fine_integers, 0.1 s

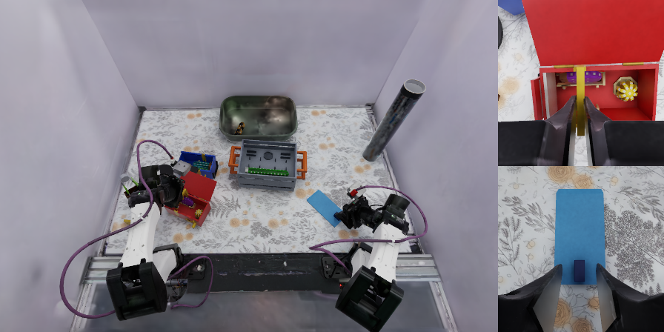R 183 -286 69, 65 53 -54, 63 -78 0, 40. L 232 302 96, 58 -26 -77, -43 -90 -2, 8. Camera -196 38 975, 54 1 -84, 0 -100 -1
18291,-28649,6863,-23603,-8336,-12924,3969,23201,30171,9626,27660,-6426,9962,774

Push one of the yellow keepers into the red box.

18289,-28647,6859,-23594,-8337,-12918,4054,22878,30397,10250,27945,-6149,9627,0
